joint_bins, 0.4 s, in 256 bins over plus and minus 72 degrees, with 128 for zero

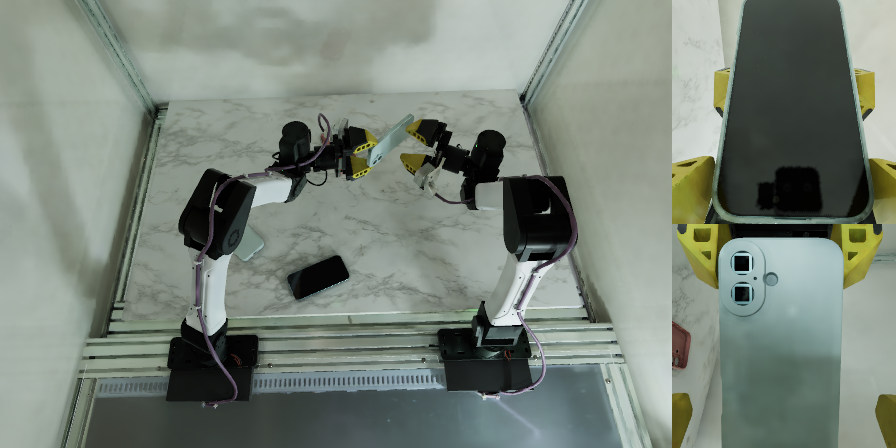R joints 1 108 49 60 -65 -88, 427 -154 203, 43 90 0, 2 -1 100, 93. L joints -27 122 73 47 57 -89, 405 -68 202, 9 -100 -2, 3 -1 100, 75. Camera -179 12 985, 46 1 -89, -2 -100 -2

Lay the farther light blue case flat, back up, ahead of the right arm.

128 127 127 128 128 128 255 128 128 128 128 128 128 175
